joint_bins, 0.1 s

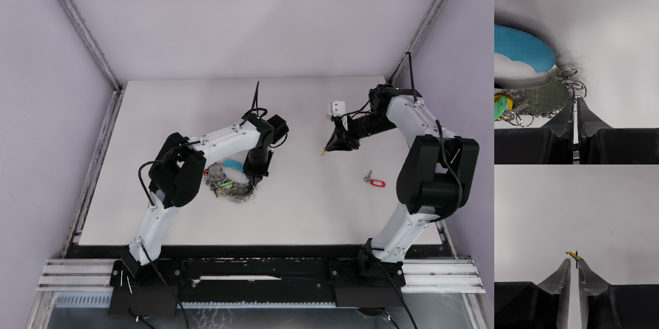R joints -6 106 83 -67 -52 -90, 351 -231 142, 7 79 -61, 100 -9 0, 3. L joints -46 132 106 -64 -1 -28, 283 -2 41, 3 -1 -100, -31 -95 0, 0. Camera -115 -1 853, 49 3 -87, 0 -100 -3

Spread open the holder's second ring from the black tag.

128 128 128 128 128 128 0 127 128 129 127 128 140 0
